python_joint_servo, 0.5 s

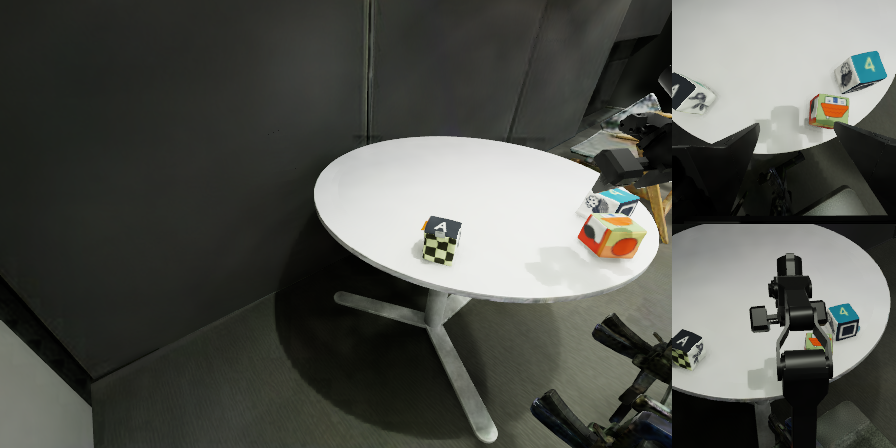R joints -33 108 82 -36 -2 -4, 392 -247 201, 42 -23 -88, -47 -88 1, 86. Camera 287 488 489, 68 -47 -56, -59 -81 -4
arm.servo_j([-0.573, 1.887, 1.438, -0.622, -0.030, -0.076])
arm.gripper.move(0.086)

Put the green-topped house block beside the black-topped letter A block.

arm.servo_j([-0.782, 2.134, 1.502, -0.557, -0.041, -0.098])
